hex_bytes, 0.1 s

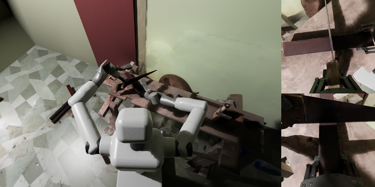R -18 1106 712, -45 59 67, 83 0 55, 49. L -136 1028 756, 40 89 22, 51 -2 -86, 24. Camera 1145, -1 85 52, 100 1 0

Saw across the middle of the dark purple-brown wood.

800800800800800800EE46D180074F8077F87FBFFF
